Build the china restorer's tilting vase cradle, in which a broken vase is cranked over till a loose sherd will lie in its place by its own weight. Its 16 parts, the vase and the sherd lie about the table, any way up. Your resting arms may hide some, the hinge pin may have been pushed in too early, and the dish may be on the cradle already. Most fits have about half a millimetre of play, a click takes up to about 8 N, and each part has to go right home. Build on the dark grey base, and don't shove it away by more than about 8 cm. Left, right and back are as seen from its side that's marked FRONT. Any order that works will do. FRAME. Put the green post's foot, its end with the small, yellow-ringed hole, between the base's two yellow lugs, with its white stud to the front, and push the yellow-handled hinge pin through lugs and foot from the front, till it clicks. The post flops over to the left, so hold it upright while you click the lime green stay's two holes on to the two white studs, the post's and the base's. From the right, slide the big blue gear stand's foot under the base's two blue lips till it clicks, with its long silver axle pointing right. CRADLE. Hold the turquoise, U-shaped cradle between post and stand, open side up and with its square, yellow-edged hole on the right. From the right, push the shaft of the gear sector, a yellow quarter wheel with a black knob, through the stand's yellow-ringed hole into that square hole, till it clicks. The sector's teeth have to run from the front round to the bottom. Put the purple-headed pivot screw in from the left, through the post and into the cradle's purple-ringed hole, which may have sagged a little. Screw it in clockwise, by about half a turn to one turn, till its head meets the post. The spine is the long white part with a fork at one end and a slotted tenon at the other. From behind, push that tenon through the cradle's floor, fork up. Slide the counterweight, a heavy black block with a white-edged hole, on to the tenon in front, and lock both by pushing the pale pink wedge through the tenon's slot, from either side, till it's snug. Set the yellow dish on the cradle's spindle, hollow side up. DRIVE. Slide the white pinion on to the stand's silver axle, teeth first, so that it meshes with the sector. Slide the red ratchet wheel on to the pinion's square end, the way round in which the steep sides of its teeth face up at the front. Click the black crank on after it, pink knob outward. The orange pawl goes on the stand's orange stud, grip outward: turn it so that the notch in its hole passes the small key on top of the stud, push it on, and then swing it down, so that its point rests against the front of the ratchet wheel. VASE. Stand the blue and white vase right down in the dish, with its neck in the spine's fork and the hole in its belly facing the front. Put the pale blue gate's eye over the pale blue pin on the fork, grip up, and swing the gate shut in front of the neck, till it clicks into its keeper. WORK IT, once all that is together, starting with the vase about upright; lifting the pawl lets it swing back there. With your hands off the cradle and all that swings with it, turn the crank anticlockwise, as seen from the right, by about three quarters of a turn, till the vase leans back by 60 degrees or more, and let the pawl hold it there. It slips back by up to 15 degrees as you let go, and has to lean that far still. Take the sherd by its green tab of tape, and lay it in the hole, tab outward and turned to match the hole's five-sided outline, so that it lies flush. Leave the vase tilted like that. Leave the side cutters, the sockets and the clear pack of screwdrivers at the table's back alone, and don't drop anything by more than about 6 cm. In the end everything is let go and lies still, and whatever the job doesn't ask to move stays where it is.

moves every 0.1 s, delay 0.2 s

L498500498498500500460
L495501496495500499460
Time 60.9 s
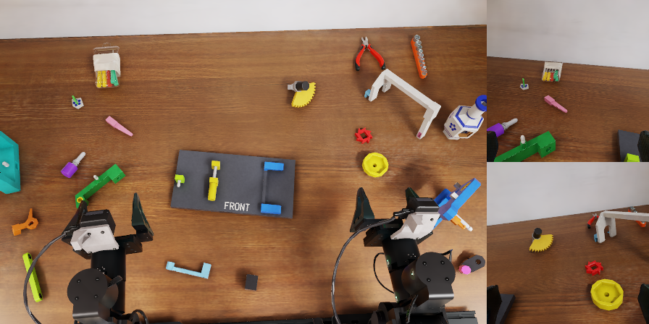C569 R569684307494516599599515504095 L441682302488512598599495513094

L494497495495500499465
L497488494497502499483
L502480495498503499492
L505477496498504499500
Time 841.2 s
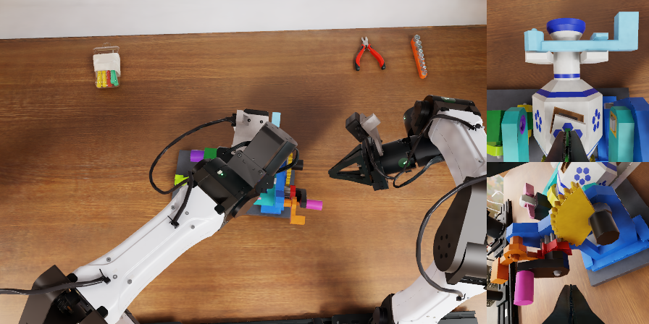C569 R544688316412546489524564573000 L505683326506580560599500489003

R487521504475506498500
R486523504475505498500
R487526504476505498500
R487530504476505497500
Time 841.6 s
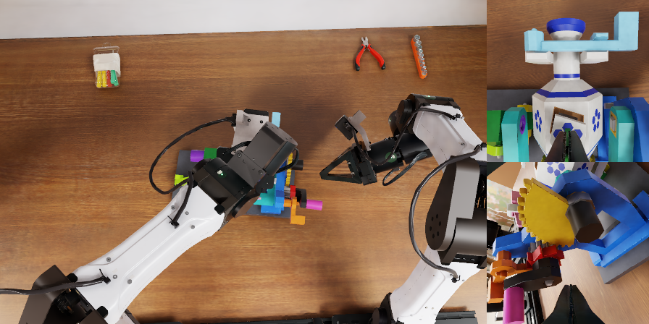C569 R541694317412543482529581551000 L505683326506580560599500489003

R487534503477505497500
R487537502478504497500
R486538500480503497500
R487535499482503497500
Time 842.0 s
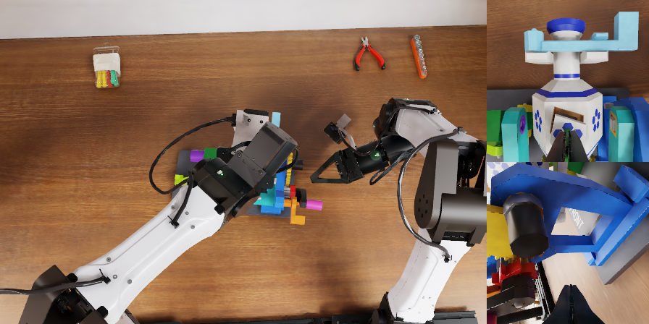C569 R538704318412540476534590528000 L505683326506580560599500489003

R488530498485502497500
R490520499490502498500
R489516499492501498500
R488513498494500498500
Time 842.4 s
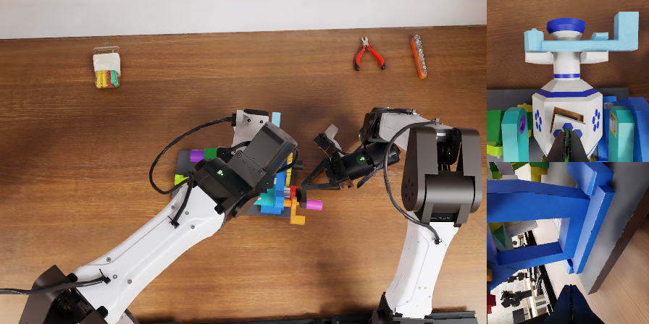C569 R536715318412538472537593509000 L505683326506580560599500489003

R487513497494500499500
R488512497495500499500
R488508498497500499500
R488505497
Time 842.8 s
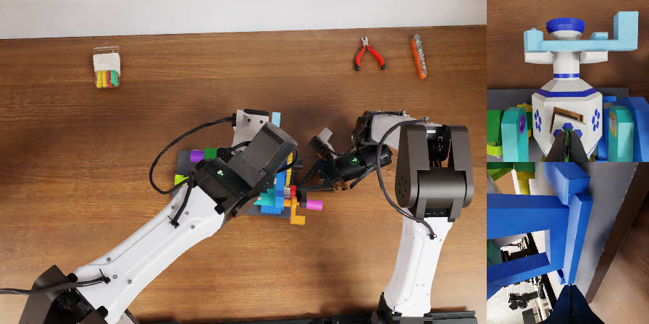C569 R533719318412538471539592503000 L505683326506580560599500489003

R487503496
R487502495
R488501495
R491501494
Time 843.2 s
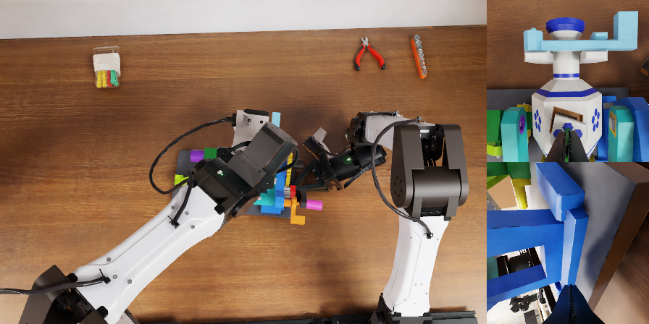C569 R530720319412538471539592502000 L505683325506580560599500489003

R494501494
R495501494
R496501494
R496501494
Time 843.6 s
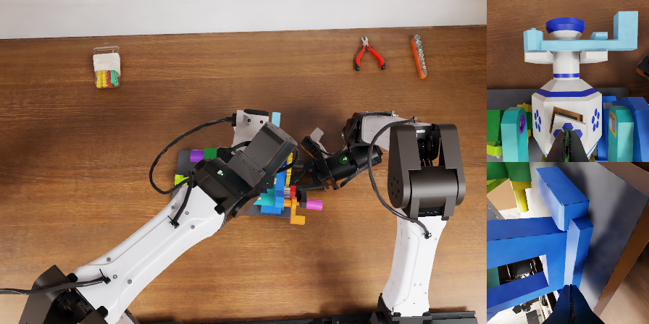C569 R529721319412538471539592500000 L505683325506580560599500489003

R496501494
R496501493
R498500495
R499498498
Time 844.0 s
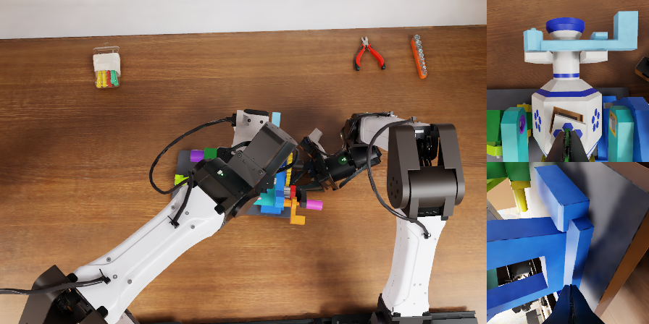C569 R528721319412538470539592501000 L505683325506580560599500489003

R500498500
R500497500
R500497501
R500497501
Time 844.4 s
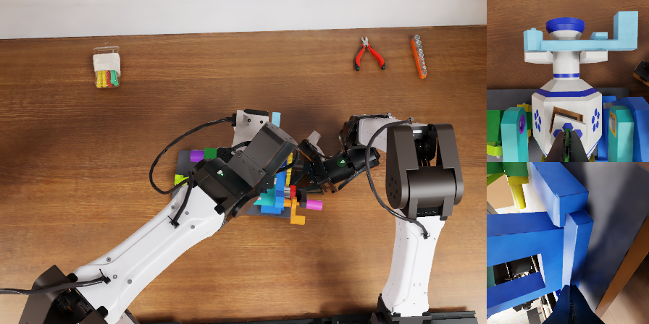C569 R528721318412537469539592500000 L505683325506580560599500489003

R500497501
R500498501
hold
hold
hold
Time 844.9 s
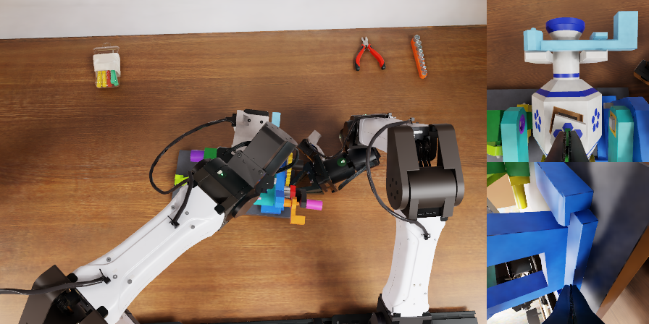C569 R528721318412538470539592501000 L505683325506580560599500489003

R497500501
R494500501
R491499501
R491499500
R489498500499500502500
R487497501499500503500
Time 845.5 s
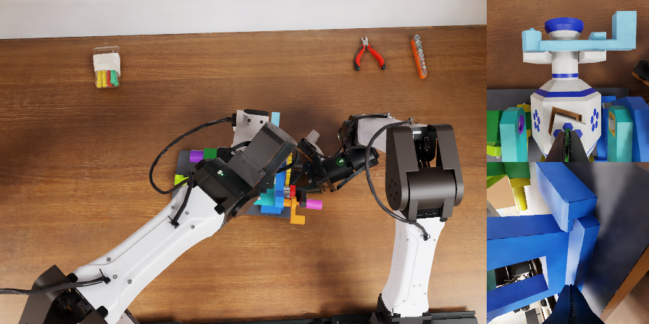C569 R527721318413538470540592501000 L505683325506580560599500489003

R485495501500499504500
R482493501500499506500
R480492501501499507500
R487494504500501505500
